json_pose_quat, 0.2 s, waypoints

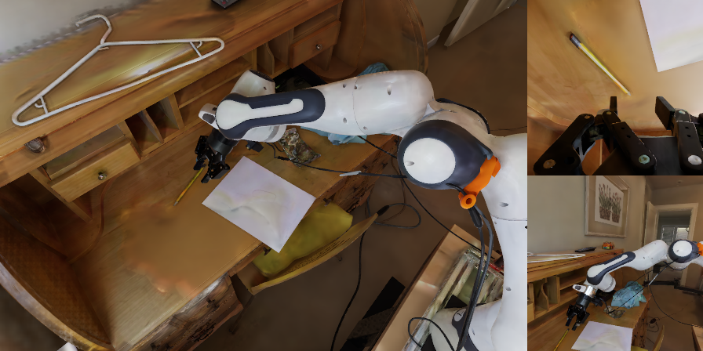R 775 126 251, 16 61 -78, -96 27 1, 46. Camera 308 364 1054, 35 -38 -86, -74 -67 0
{"arm": {"position": [0.775, 0.126, 0.251], "rotation": [0.264, -0.566, 0.753, 0.206], "gripper": 0.046}}

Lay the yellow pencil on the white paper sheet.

{"arm": {"position": [0.797, 0.157, 0.216], "rotation": [0.269, -0.549, 0.768, 0.191]}}
